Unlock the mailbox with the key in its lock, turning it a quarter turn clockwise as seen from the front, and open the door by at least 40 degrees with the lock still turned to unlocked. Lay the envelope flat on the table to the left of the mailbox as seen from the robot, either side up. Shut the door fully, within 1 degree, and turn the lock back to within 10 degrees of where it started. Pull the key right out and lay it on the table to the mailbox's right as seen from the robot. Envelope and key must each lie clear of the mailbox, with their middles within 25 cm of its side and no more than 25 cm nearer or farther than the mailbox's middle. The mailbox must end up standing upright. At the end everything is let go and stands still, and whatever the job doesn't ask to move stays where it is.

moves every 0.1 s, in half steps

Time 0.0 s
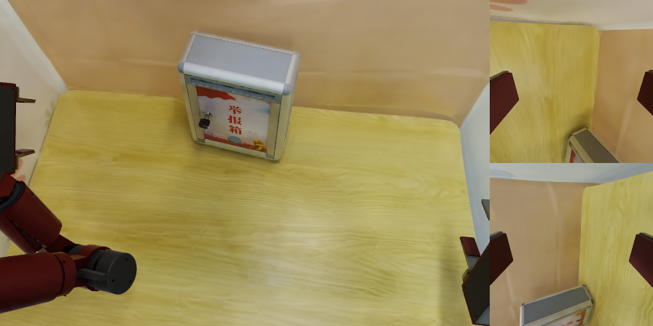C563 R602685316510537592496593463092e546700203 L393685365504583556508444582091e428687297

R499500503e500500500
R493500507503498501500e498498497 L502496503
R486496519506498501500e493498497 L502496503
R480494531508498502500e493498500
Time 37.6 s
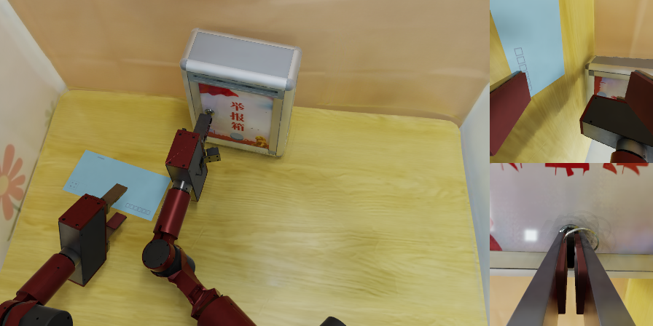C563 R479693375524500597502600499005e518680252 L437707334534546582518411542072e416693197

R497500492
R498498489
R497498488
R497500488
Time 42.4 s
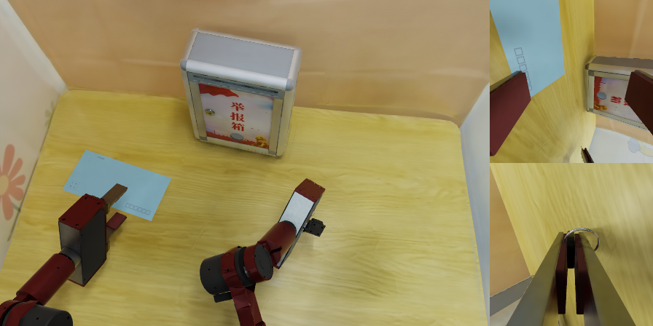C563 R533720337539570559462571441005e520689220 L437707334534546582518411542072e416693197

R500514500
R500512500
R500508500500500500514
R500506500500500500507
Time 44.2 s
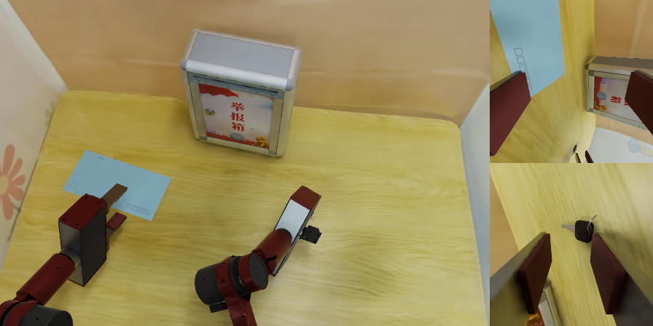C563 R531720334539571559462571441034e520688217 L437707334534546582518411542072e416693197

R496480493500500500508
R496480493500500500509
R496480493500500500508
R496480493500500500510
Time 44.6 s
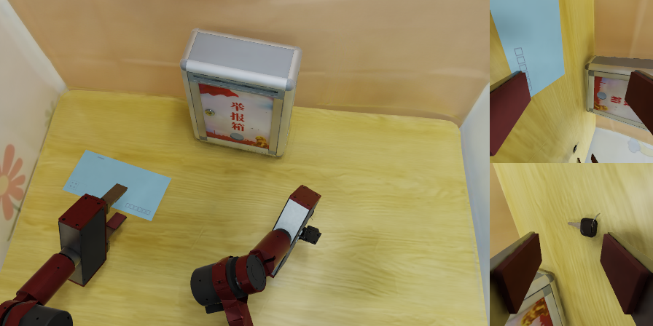C563 R530715332539570559462571441049e518687216 L437707334534546582518411542072e416693197

R496480493500500500509
R497488495
hold
hold
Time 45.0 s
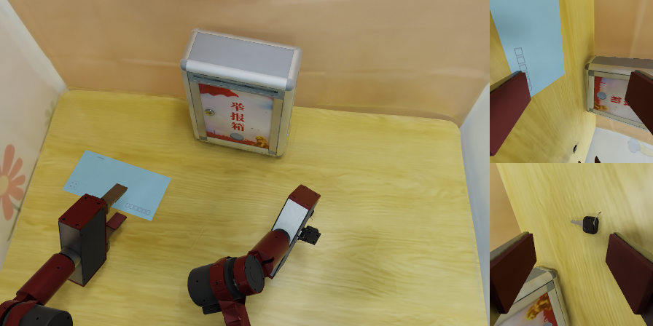C563 R530713331539570559462571441054e517686215 L437707334534546582518411542072e416693197

hold
hold
hold
hold
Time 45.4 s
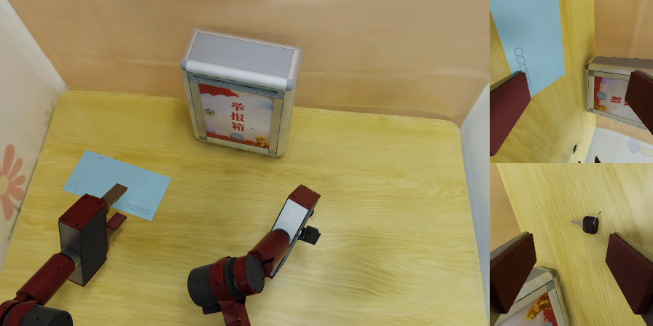C563 R530713331539570559462571441054e517686215 L437707334534546582518411542072e416693197

hold
hold
hold
hold
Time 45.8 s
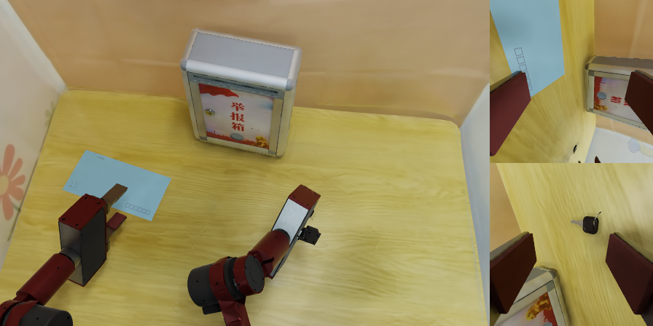C563 R530713331539570559462571441054e517686215 L437707334534546582518411542072e416693197

hold
hold
hold
hold
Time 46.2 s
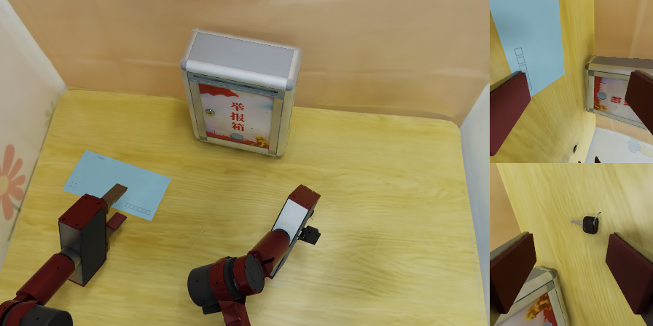C563 R530713331539570559462571441054e517686215 L437707334534546582518411542072e416693197

done
